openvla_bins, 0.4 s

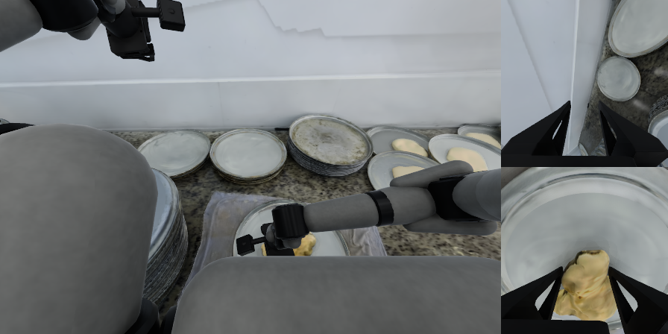R 72 257 568, 0 70 72, -16 -71 69, 74. L -236 -273 431, -6 -11 99, 15 98 12, 46. Base. Camera 609, -1 -70 -72

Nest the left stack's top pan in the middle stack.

126 127 129 129 126 128 254 128 128 128 128 128 128 129 128 128 128
